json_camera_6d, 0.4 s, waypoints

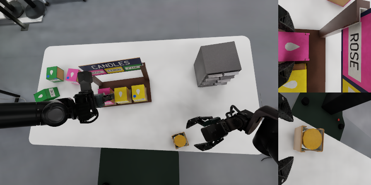R 231 202 756, -48 43 76, -35 -89 28, 76. L -174 18 843, 11 -13 98, 98 -11 -13, 62. Camera 861, -15 -24 -96
{"right": {"position": [0.231, 0.202, 0.756], "rotation": [-0.804, 0.132, -0.579, -0.351, -0.893, 0.283], "gripper": 0.076}, "left": {"position": [-0.174, 0.018, 0.843], "rotation": [-0.130, -0.984, -0.119, 0.985, -0.115, -0.129], "gripper": 0.062}}

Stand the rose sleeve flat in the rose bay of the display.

{"right": {"position": [0.231, 0.202, 0.757], "rotation": [-0.808, 0.124, -0.577, -0.339, -0.898, 0.281], "gripper": 0.076}, "left": {"position": [-0.173, 0.021, 0.850], "rotation": [-0.130, -0.984, -0.118, 0.985, -0.115, -0.127], "gripper": 0.077}}
